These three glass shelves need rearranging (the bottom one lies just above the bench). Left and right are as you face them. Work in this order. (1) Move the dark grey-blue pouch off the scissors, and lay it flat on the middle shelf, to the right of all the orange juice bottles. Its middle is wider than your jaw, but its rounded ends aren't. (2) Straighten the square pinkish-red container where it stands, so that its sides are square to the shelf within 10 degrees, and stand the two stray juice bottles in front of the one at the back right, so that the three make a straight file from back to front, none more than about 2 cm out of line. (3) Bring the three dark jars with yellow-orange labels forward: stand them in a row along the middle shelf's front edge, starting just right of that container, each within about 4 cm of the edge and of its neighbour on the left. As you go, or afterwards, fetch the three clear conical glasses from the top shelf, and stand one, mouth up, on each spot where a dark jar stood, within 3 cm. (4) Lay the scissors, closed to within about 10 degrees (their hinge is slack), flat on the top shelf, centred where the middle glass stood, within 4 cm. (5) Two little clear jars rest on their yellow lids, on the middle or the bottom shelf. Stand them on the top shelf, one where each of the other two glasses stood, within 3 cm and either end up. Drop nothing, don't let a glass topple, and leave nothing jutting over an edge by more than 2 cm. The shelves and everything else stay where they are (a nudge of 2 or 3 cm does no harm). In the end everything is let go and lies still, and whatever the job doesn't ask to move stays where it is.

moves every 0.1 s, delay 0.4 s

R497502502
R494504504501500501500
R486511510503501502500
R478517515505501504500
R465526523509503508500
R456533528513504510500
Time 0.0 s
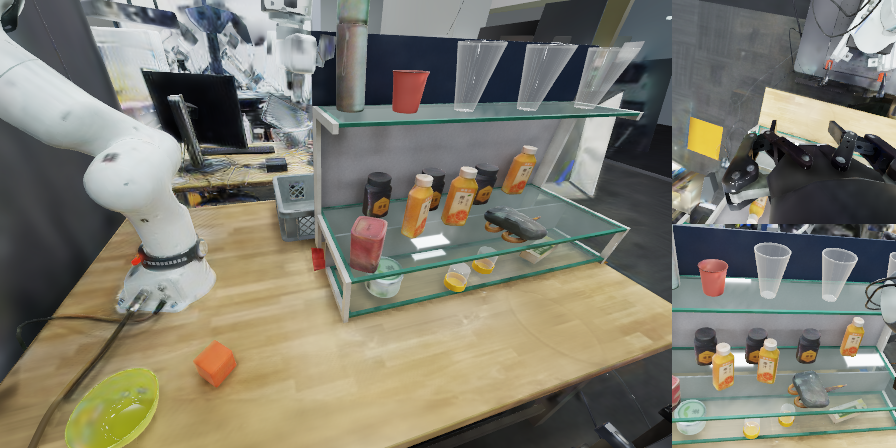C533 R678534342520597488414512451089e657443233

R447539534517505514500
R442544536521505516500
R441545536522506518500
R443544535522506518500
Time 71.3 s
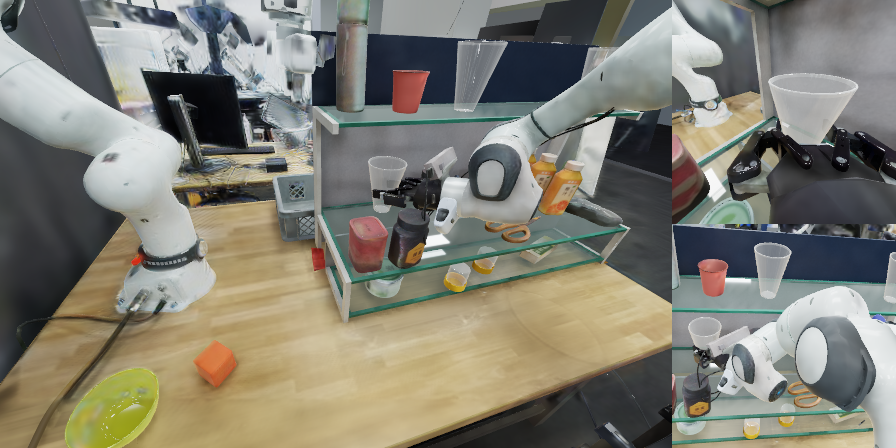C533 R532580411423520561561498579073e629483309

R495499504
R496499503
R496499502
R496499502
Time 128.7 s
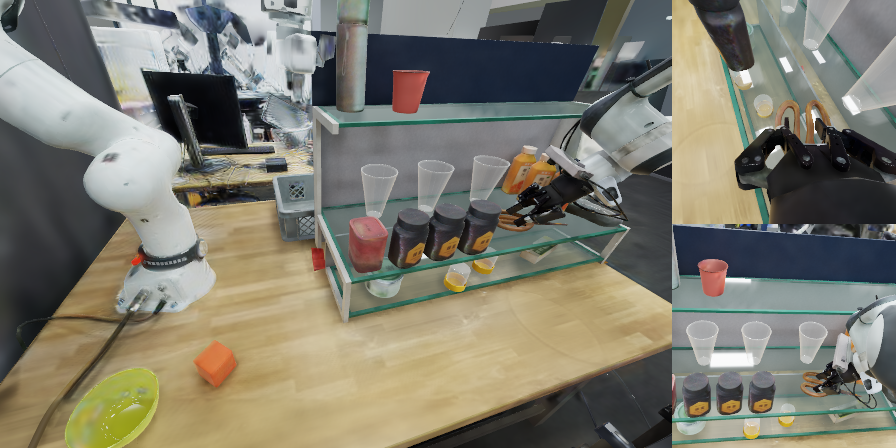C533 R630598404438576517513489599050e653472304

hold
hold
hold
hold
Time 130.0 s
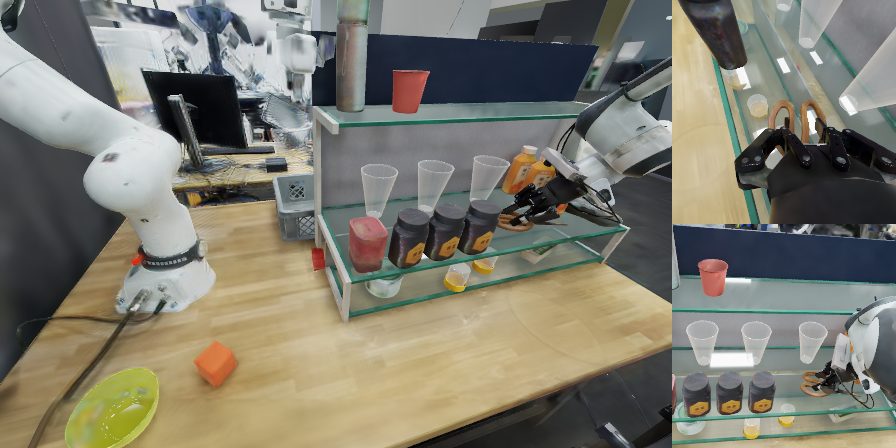C533 R630600407438576519514487598050e653474306

R499499498499500500462
R499499498499500500462
R499499498
R499499498
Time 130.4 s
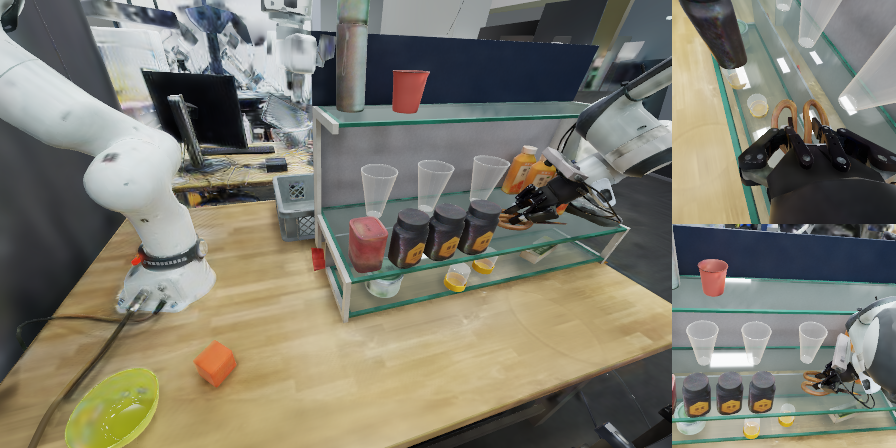C533 R630599407438576519514487598038e653474306

R499499498
R499499498
R499499498
R499499498
R499499498
R499499498
R499499498
R499499498
R499499498
R499499498
R499499498
R500500498
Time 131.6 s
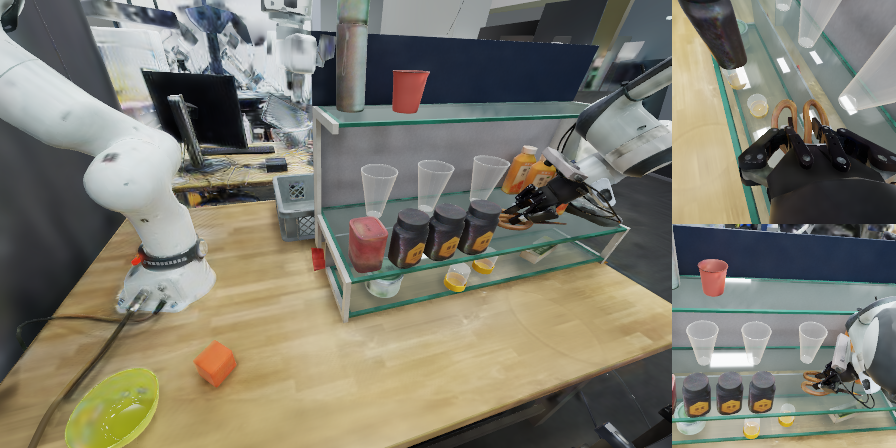C533 R630599407438576519514487598038e653474306

hold
hold
hold
R500495500
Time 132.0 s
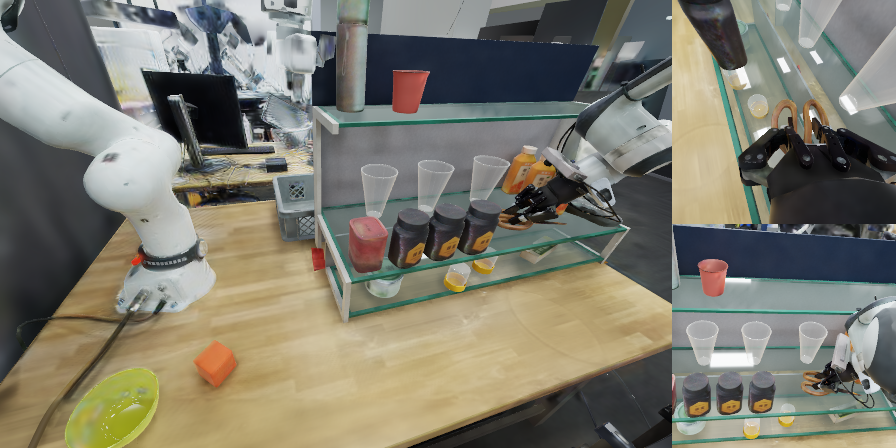C533 R630599407438576518514488598038e653473306

R500490500
R501478497
R502466496
R504451482
R506441468
R508432451
R509426439501500500490
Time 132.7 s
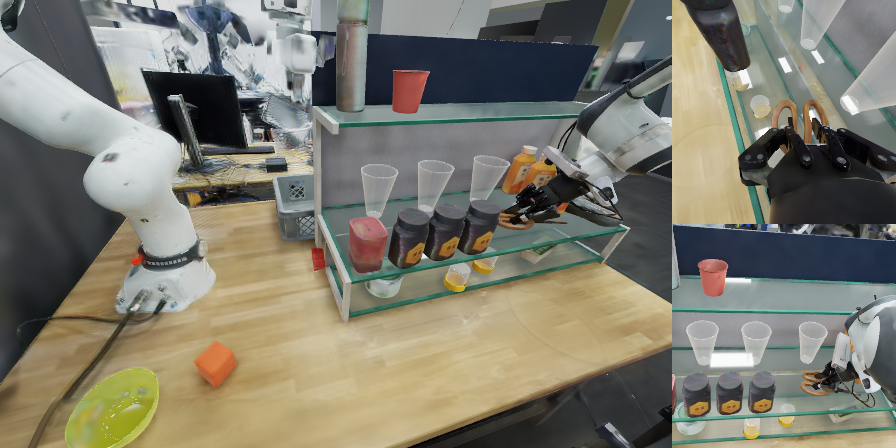C533 R630597406438576517513489598038e653471304

R506416443
R502409450502499500490
R496402468
R492400483
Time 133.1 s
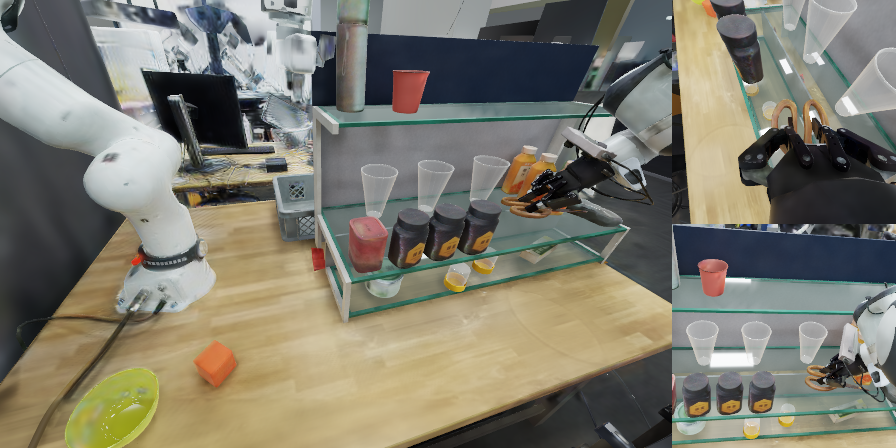C533 R632583398438576517513489599038e653461294

R489401502502499500490
R487404515
R484414535
R480422552
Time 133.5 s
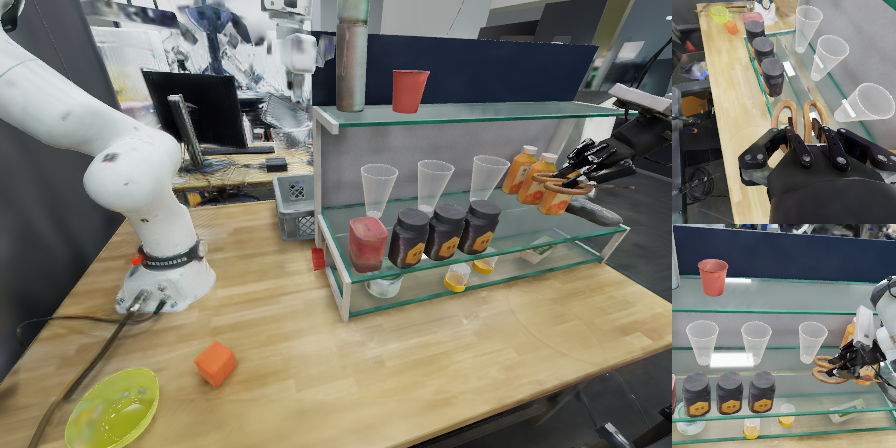C533 R633557384437576516511489599038e653449273

R475442571501499500490
R471459586
R469483598500497500490
R468500606500497500490
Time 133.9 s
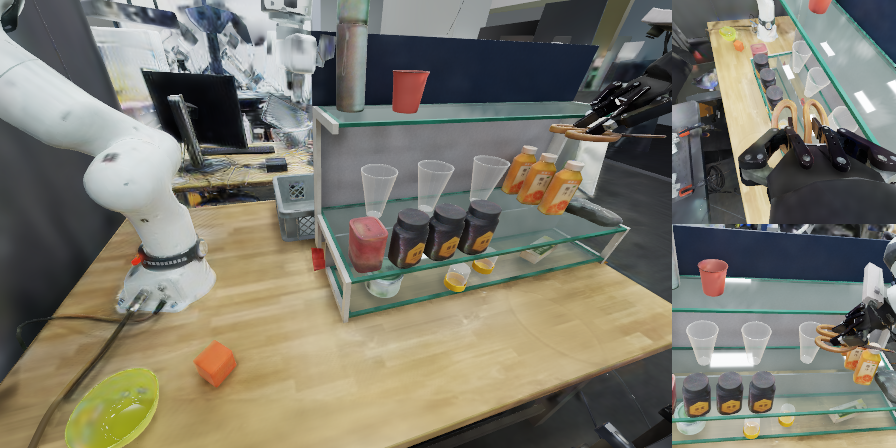C533 R629529385437576516511488599038e653445262

R471513601500497500490
R474519592
R481522571
R486523553
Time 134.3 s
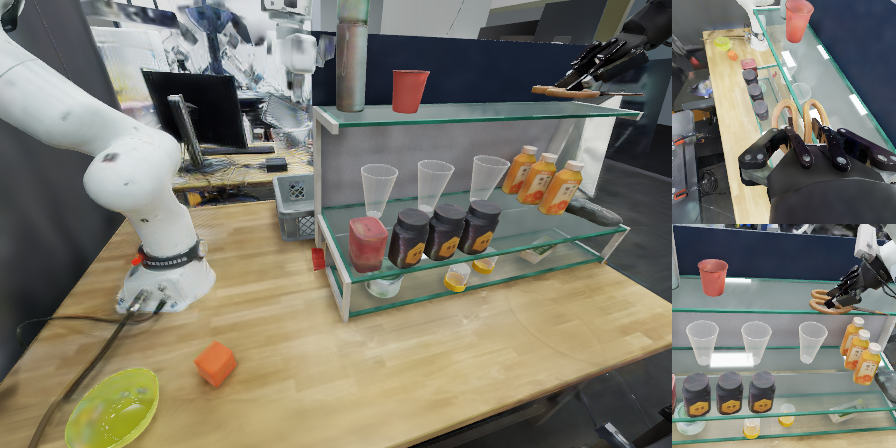C533 R621515403438576516511488599038e652449273

R492518536
R494513524502499502490
R495504518503499502490
R495500515503499502490
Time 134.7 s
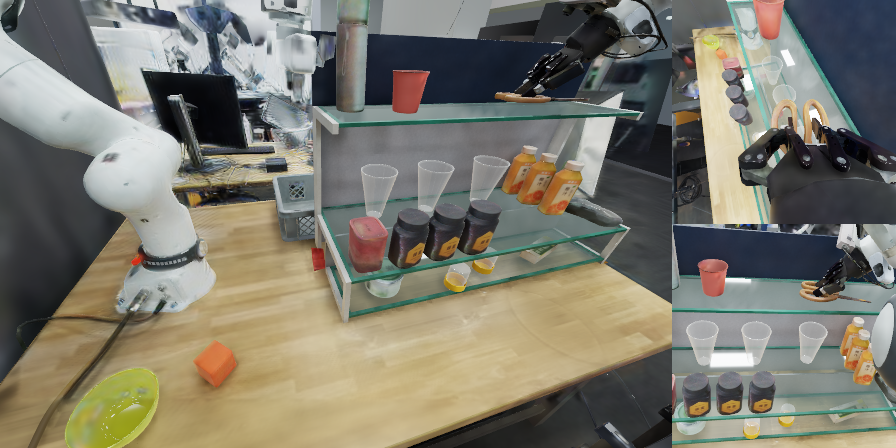C533 R615521422438577514509489599038e650460293

R495500514503499502490
R495500514503499502490
R495500514503499502490
R495500514503499502490
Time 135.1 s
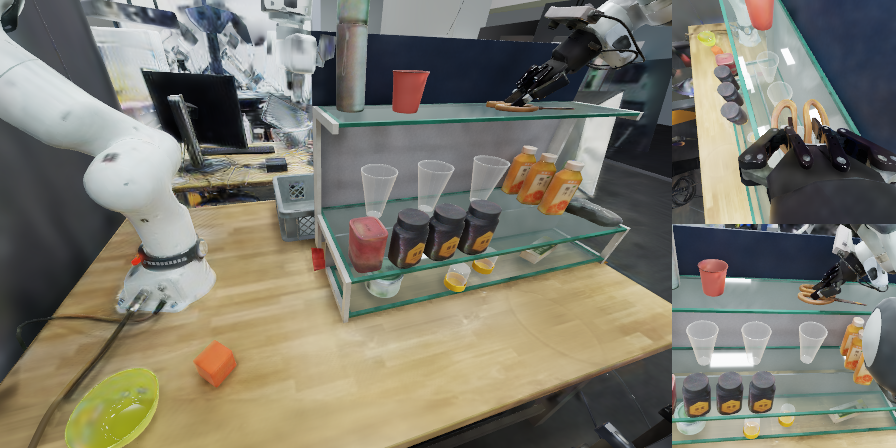C533 R614527428438578513509490599038e650466299

R496499513503499502490
R497499510
R498499507
R500499504
hold
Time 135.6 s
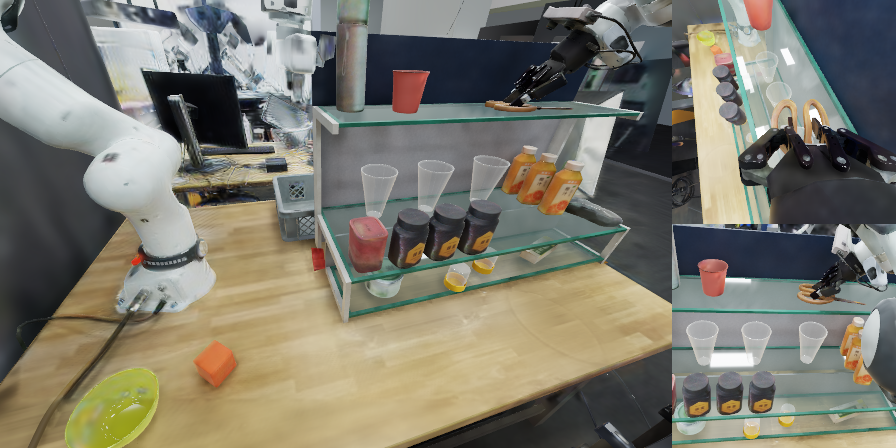C533 R613527429438577514508489599038e650466300

hold
hold
hold
hold
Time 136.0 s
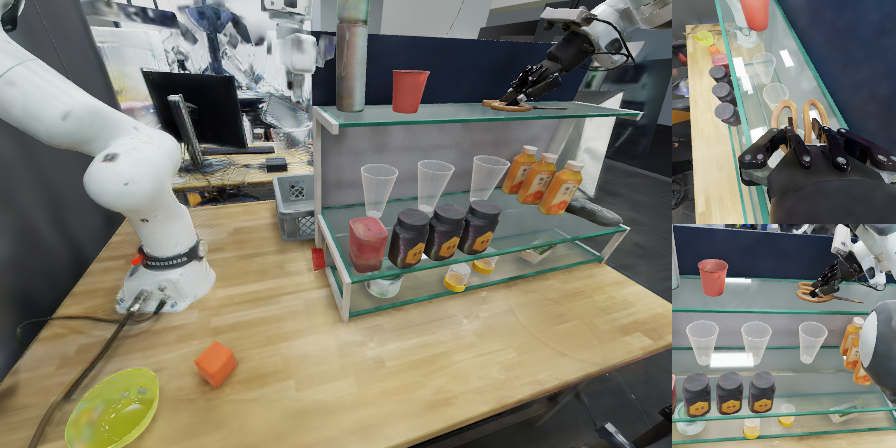C533 R613527431437577515508488599038e650468301

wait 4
R499499498
R499499498499500500514
R499500498499500500510
R501495498499500500510
R503490497499500500505
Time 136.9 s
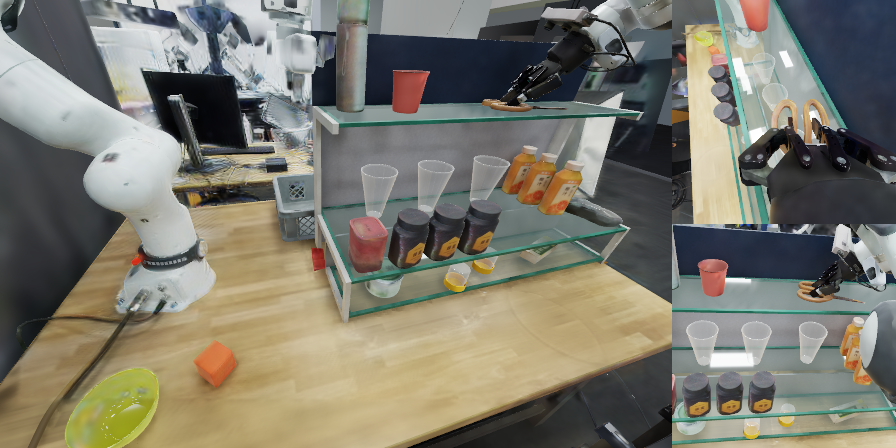C533 R613527432437576515508487599038e650468302

R507480496
R511470495
R513468490
R513470485498501501500
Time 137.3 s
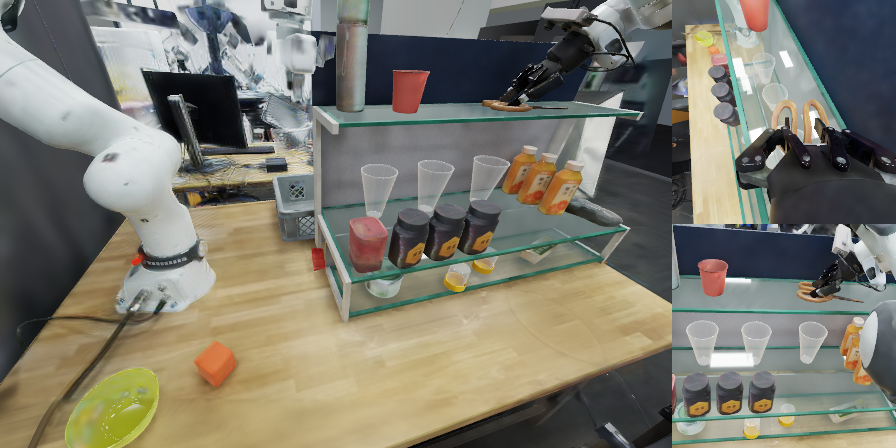C533 R613527432437576515508487599048e650468302

R511480476498502501500
R508489467498503502500
R506500451498504503500
R506506440499506504500
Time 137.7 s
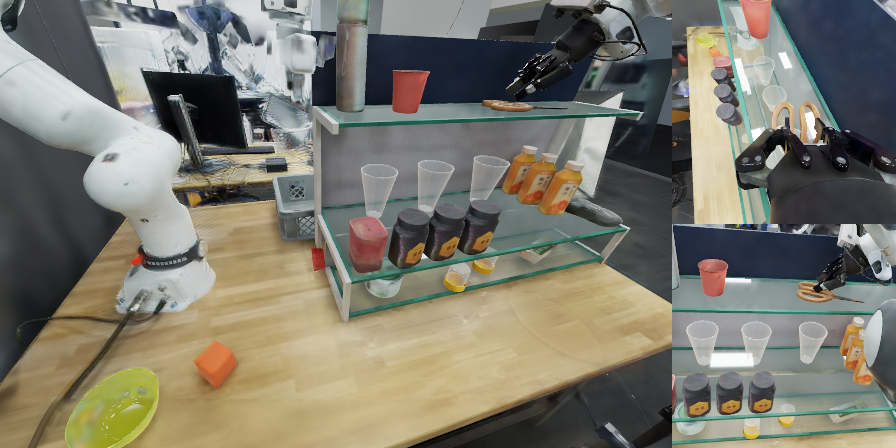C533 R615521431436575516508485599048e651467301

R506513427500507505500
R505518417501508506500
R503527408502510508500
R502534403502511509500
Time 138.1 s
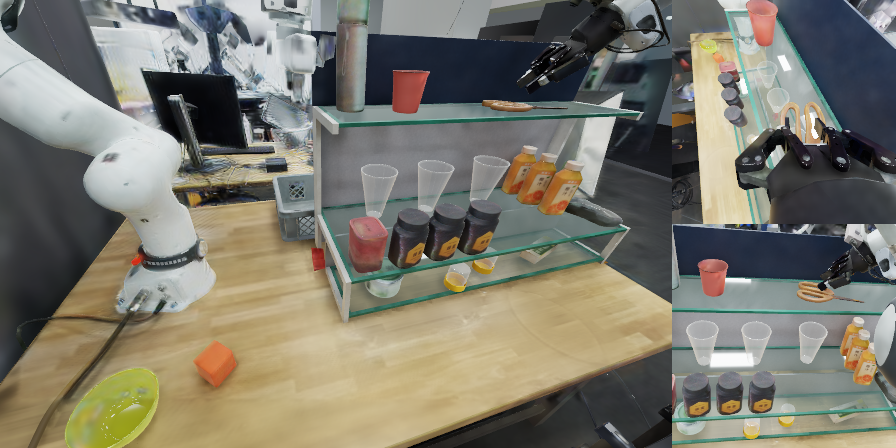C533 R617517425435574518511486598048e652461293

R500544403502513510500
R498551405503514510500
R495558412503515511500
R494562418504515511500
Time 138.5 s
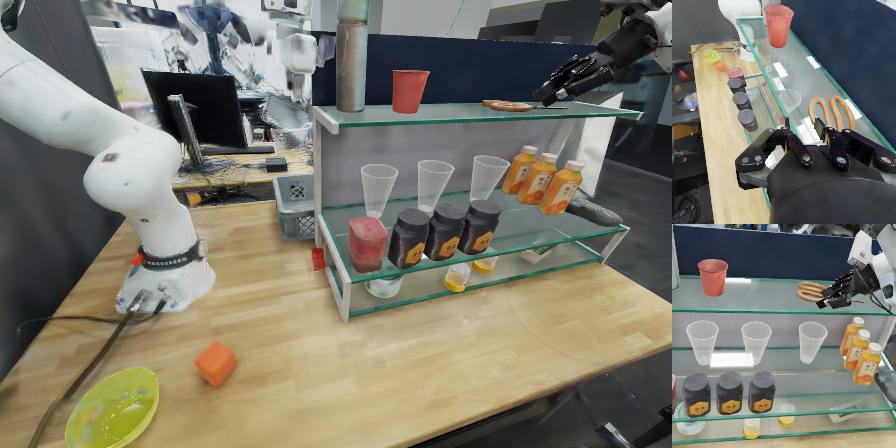C533 R618522407431568524520486597048e652450275

R493564429504514511500
R492565438504514511500
R491566448504514511500
R489568456504513511500
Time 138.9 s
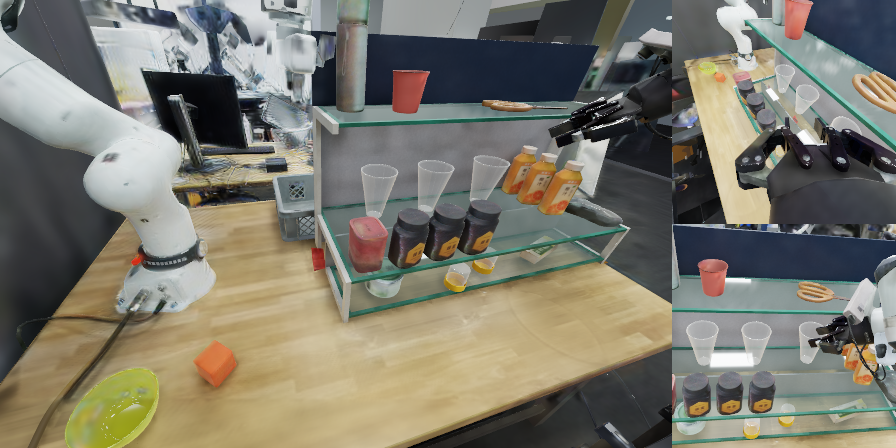C533 R617539383427558536535487593048e651444257

R484572464504512511500
R481577472504512512500
R477582483504512512500
R473587492504511511500
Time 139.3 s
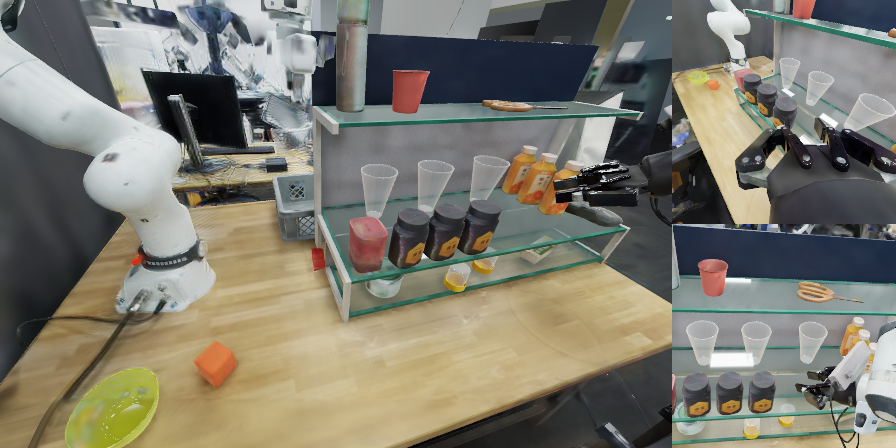C533 R614558366427548548550489586048e651443253

R469588505503510510500
R465589515503509509500
R464579525502506508500
R464570530502505506500
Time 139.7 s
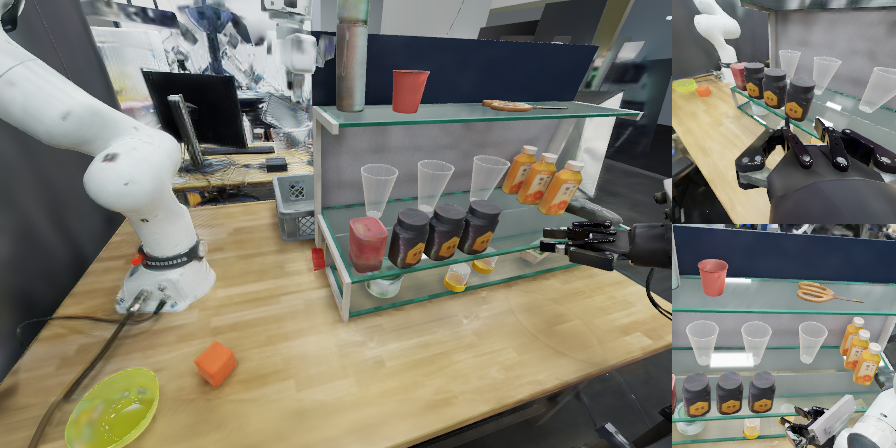C533 R608582353430535562564494576048e649449271

R469551530502503505500
R473535529502502504500
R482519522502501503500
R489508516502500502500
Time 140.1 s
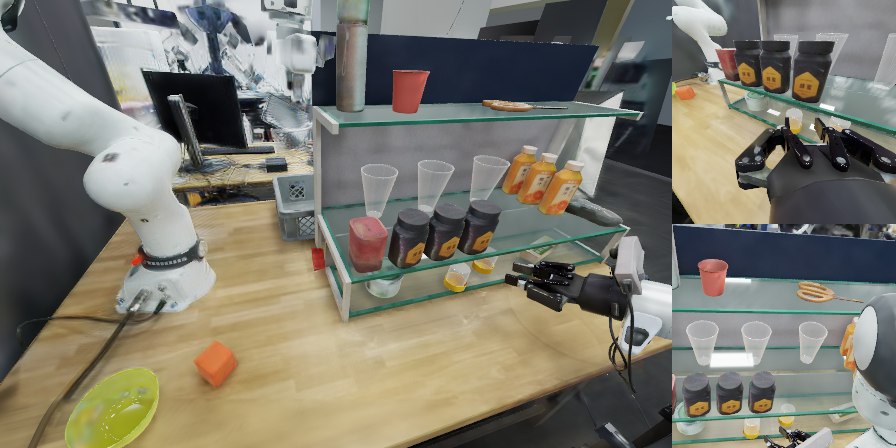C533 R601602353434529569572497570048e646463296

R494502510
R496499507
R496499505
R496499505
